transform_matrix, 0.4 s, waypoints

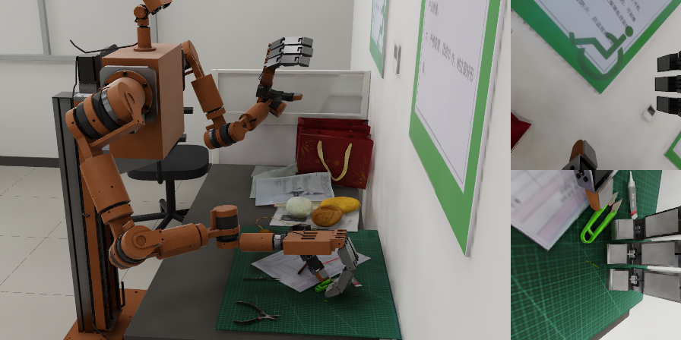R 572 -321 14, 1 -2 -100, -55 84 -3, 24, tips -135 -55 128, -131 -91 123, -99 -111 122, -78 -136 109. L 460 401 409, 93 2 -38, 38 -2 92, 121, tips -131 38 143, -217 178 106, -191 209 105, -162 233 93. Camera 517 -1776 866, -10 93 -34, 99 10 0
right matrix: -0.838 -0.546 0.015 0.572 -0.546 0.838 -0.022 -0.321 0.000 -0.027 -1.000 0.014; gripper: 0.024; thumb: -0.135 -0.055 0.128; index: -0.131 -0.091 0.123; middle: -0.099 -0.111 0.122; ring: -0.078 -0.136 0.109
left matrix: -0.008 0.379 0.925 0.460 1.000 -0.024 0.019 0.401 0.030 0.925 -0.379 0.409; gripper: 0.121; thumb: -0.131 0.038 0.143; index: -0.217 0.178 0.106; middle: -0.191 0.209 0.105; ring: -0.162 0.233 0.093

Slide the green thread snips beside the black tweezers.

right matrix: -0.839 -0.544 0.013 0.564 -0.544 0.838 -0.025 -0.323 0.003 -0.028 -1.000 0.022; gripper: 0.023; thumb: -0.135 -0.055 0.129; ring: -0.077 -0.136 0.109
left matrix: -0.010 0.380 0.925 0.461 0.999 -0.027 0.021 0.403 0.033 0.925 -0.379 0.410; thumb: -0.132 0.038 0.143; index: -0.216 0.178 0.107; middle: -0.191 0.208 0.106
